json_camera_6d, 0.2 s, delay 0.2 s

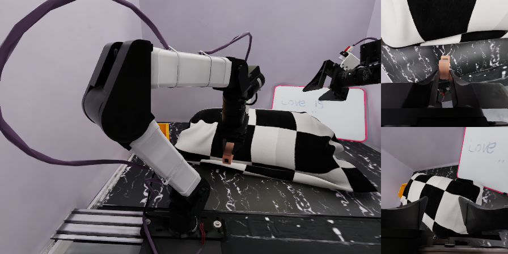R 491 -136 708, -31 -5 95, 90 32 31, 86. L 118 62 552, 12 60 79, 93 20 -30, 25. Camera 406, 1 -93 -37
{"right": {"position": [0.491, -0.136, 0.708], "rotation": [0.320, -0.946, 0.049, 0.896, 0.319, 0.308], "gripper": 0.086}, "left": {"position": [0.118, 0.062, 0.552], "rotation": [0.339, -0.775, 0.533, 0.933, 0.205, -0.296], "gripper": 0.025}}

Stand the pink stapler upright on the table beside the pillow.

{"right": {"position": [0.491, -0.137, 0.708], "rotation": [0.320, -0.946, 0.049, 0.896, 0.319, 0.308], "gripper": 0.086}, "left": {"position": [0.168, 0.085, 0.535], "rotation": [0.333, -0.771, 0.543, 0.935, 0.196, -0.295], "gripper": 0.000}}
